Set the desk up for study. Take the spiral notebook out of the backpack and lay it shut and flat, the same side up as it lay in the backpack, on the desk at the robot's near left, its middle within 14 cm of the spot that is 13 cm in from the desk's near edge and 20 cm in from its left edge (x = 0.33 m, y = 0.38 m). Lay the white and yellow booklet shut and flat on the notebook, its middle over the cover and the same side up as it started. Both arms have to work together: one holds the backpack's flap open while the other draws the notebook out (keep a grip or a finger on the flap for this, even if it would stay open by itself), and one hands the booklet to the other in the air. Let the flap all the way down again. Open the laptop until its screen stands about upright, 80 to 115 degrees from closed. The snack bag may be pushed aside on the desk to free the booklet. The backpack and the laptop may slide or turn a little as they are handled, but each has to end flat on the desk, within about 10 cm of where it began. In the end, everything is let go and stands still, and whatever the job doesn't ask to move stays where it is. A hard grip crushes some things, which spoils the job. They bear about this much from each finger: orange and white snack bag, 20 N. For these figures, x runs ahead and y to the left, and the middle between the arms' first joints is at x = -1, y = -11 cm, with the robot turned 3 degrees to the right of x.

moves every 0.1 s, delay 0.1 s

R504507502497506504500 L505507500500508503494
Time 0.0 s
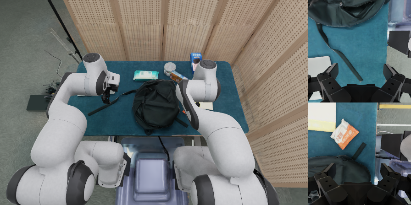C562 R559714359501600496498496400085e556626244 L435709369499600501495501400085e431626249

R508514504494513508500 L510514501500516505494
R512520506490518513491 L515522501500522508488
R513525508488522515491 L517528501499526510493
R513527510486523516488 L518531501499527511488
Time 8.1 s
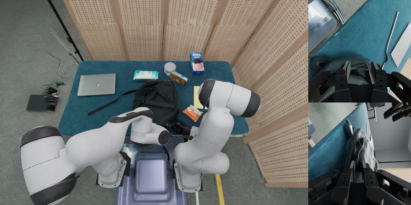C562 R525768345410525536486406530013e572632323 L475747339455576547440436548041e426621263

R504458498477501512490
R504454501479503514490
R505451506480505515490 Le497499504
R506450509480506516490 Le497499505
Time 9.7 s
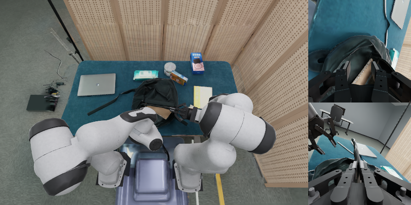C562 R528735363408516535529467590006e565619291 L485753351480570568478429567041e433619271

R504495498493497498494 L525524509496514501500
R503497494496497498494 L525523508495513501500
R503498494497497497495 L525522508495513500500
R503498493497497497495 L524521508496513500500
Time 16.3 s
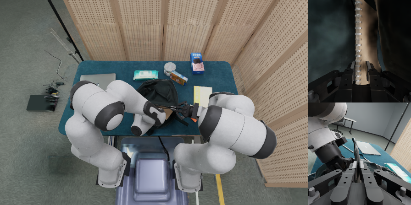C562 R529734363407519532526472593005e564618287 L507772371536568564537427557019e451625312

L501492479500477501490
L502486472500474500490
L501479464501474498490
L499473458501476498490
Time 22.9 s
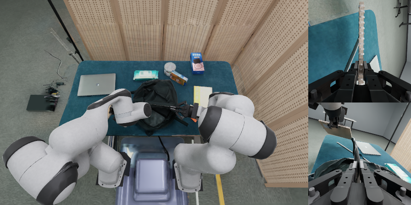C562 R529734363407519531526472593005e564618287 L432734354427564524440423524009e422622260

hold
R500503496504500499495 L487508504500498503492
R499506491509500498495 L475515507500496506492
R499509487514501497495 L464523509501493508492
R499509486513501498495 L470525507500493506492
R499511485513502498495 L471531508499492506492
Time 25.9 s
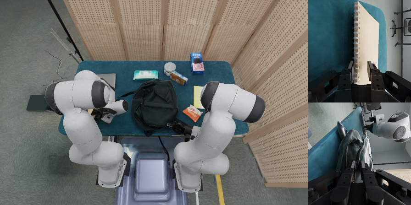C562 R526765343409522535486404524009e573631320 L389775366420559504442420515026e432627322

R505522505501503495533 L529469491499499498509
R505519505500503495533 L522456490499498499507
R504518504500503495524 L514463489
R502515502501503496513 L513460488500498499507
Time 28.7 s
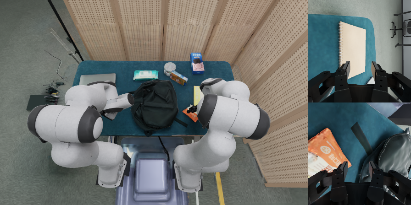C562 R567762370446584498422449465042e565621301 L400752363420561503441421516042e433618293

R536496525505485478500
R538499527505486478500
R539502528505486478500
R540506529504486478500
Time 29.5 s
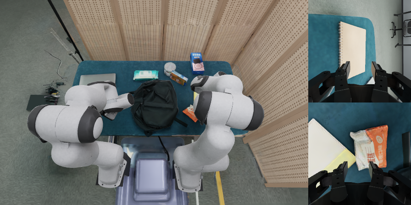C562 R585766387486599497427487433042e564624309 L400752363420561503440421516042e433618293

R531524523504491484500
R524530515503496489500
R515530504501499493500
R509527497501500496500
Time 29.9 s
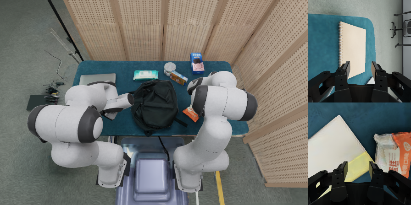C562 R590775392498600499432498427042e563628318 L400752363420561503440421515042e433618293

R499514490
R492503484
R487494478
R480492471
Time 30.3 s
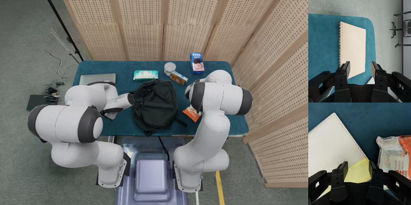C562 R589781391500600500433500426042e563630322 L400752363420561503440421515042e433618293

R473490464
R471488460
R479474471500503500512
R489460484500503500512
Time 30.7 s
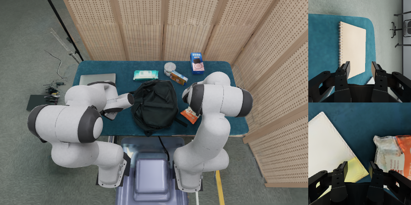C562 R582780384500600499433499426042e561628318 L400752363420561503440421515042e433618293

R500448498501503499512
R508453517502503499533
R511464530502503499531
R512477540501502499531
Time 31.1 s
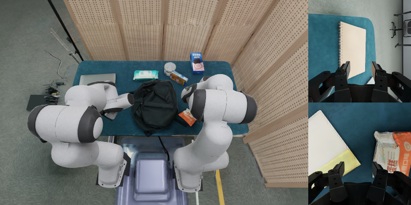C562 R580771387499600500433499425066e561625312 L400752363420561503440421515042e433618293

R511488532500502498519
R511496536500502498508
R511501539499503498500
R510502546499503499500
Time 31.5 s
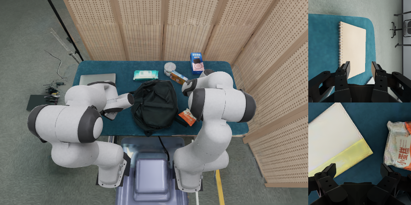C562 R581769397499600501434500425085e560626315 L400752363420561503440421515042e433618293

R509500538499503499500
R509499541500504500500
R510498543500504500500
R511497548500504500500
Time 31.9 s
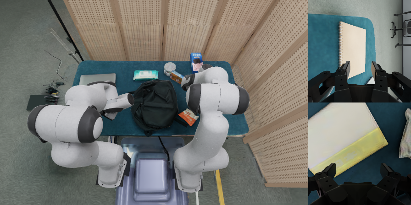C562 R581771408500600499435500424085e560631324 L400752363420561503440421515042e433618293

R511495539501504500500
R512496541501504500500
R513496543501504500500
R513496548500504500500
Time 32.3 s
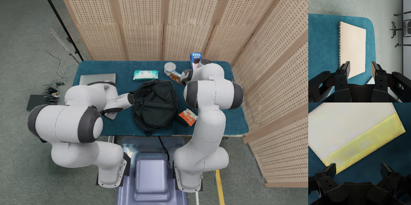C562 R581772419501600500436500423085e559636331 L400752363420561503440421515042e433618293

R513494539500504500500
R513501536501504501500
R514506530501505501500
R514508527501505501500
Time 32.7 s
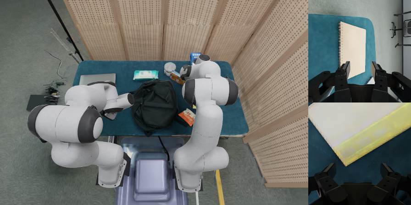C562 R581775430500600500436500423085e559642337 L400752363420561503440421516042e433618293

R514506523501505500500
R514504518501505500500
R513502514501505500500
R513499510501505501500
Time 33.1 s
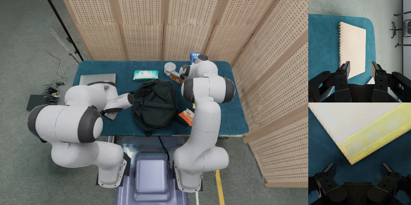C562 R581781434501600499436500423085e559647342 L400752363420561503440421516042e433618293

R513497509501505501500
R513496508502505500500
R513495508502505500500
R513496509502505500500
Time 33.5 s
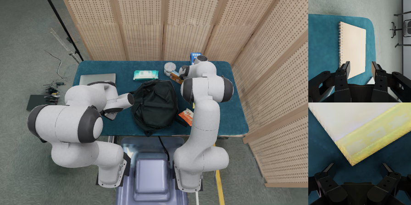C562 R581784434500600498436499423085e559650344 L400752363420561503440421516042e433618293

R513494509502505500500
R514492509503505500500
R513491508503505500500
R513490508503505500500
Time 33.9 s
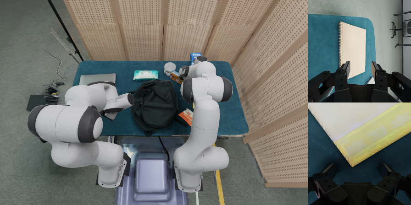C562 R581785435500600498436498423085e560651345 L400752363420561503440421515042e433618293

R513490508503505500500
R513490508503505500500
R512491507502504500500
R510493504501503500500
R505495501
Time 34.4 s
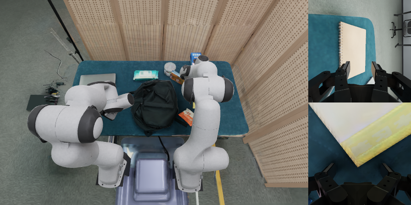C562 R584783437500600500433500425085e561651345 L400752363420561503440421515042e433618293

R500497499
R497498498
R497498498
R498498497
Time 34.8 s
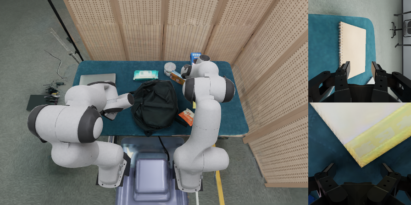C562 R584783437500600501433500426085e562651345 L400752363420561503440421515042e433618293

R500498497
R501498497
R501498497
R501498498
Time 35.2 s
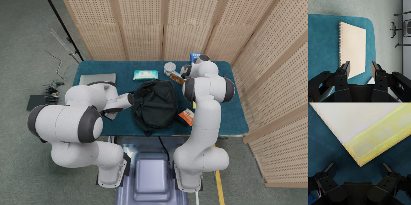C562 R583783437499600500433500426085e562651345 L400752363420561503440421515042e433618293

R501497498
R501498499
R502498499
R502499499
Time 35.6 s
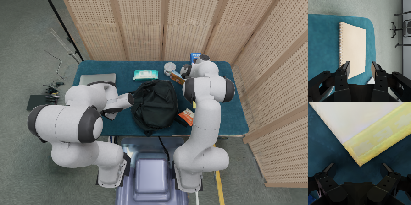C562 R583782437499600500433500426085e561650344 L400752363420561503440421515042e433618293

R502500498
R501501498
hold
hold
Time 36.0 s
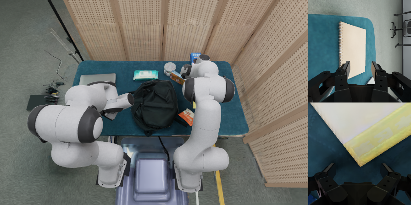C562 R584782437500600500433500426085e561650344 L400752363420561503440421515042e433618293

hold
hold
hold
hold
hold
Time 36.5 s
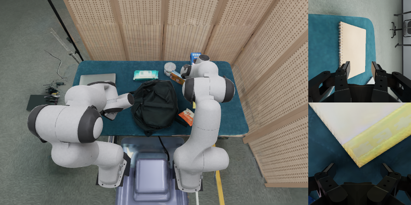C562 R584783436500600499433500426085e561650344 L400752363420561503441421516042e433618293

hold
R501503499
R502507497500499501500
R502510495
R503511495500498501500
R504509494
R505507494
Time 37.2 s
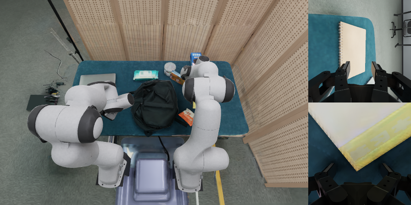C562 R584784434500600498433499426085e561650344 L400752363420561503441421516042e433618293

R506505494
R507505491
R507505489
R508505487
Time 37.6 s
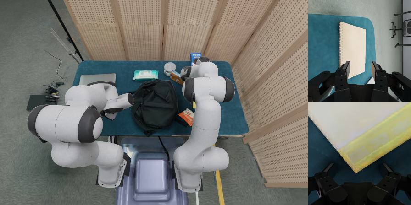C562 R584784433501600499433500426085e561650344 L400752363420561503441421516042e433618293

R509504486
R509504485
R509504485
R509504485
